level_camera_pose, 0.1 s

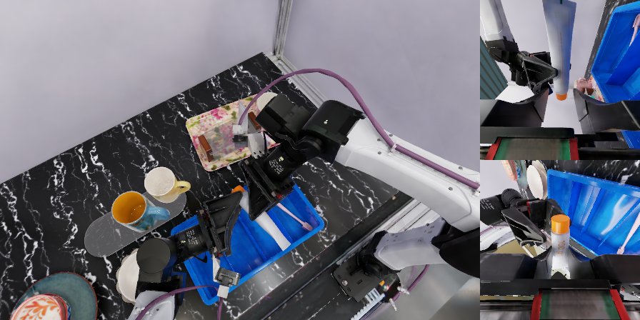R 36 538 135, -58 73 -36, 57 68 45, 30. L -2 541 151, 92 -5 40, 6 100 0, 56. Camera 757, 0 91 42, 100 0 0
R509634284442573464557568545030 L499635288592495540506600500056

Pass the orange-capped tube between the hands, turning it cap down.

R509634284442573464557568545000 L501636289592495540505600499056
